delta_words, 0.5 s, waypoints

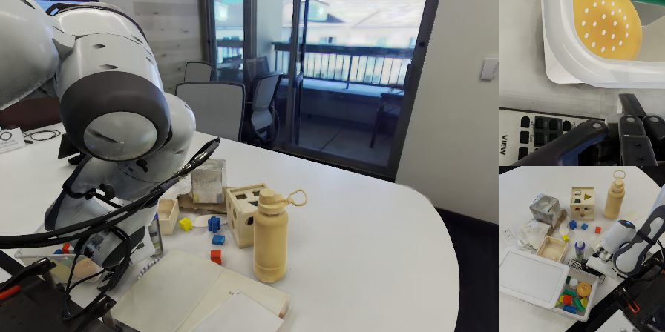R -396 616 658, -49 82 30, 3 -33 94, 0. Camera 648, 0 44 90, 100 1 0

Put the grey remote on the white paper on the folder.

R down 4 near 6 tipnear 1 tipright 1
